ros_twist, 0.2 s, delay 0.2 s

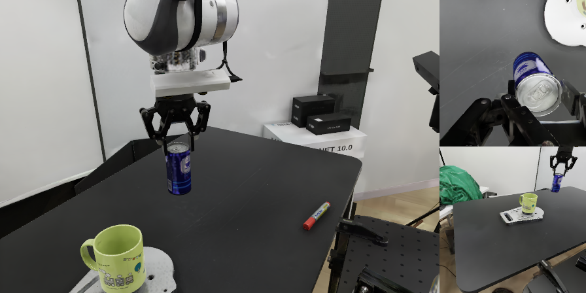R 516 -165 242, 1 -1 -100, 66 75 0, 52. Camera 155 371 540, 40 -82 -42, -90 -44 0

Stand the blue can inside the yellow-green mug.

twist: {linear: {x: 0.014, y: 0.136, z: 0.038}, angular: {x: 0.00, y: 0.00, z: 0.00}}
gripper: {position: 0.012}
